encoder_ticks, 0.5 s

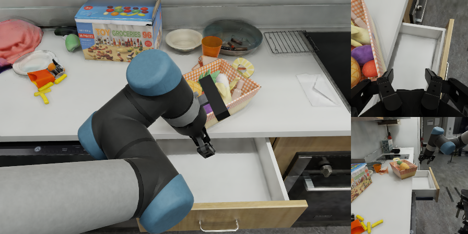R joints -220 -81 114 -151 -89 17, 547 -274 314, 35 -28 -89, -81 -57 -14, 62. Camera 151 -332 822, 64 21 -74, 32 -95 0
-450,1131,3351,332,1031,2242,62

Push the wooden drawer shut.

-597,976,3631,222,1100,2291,62
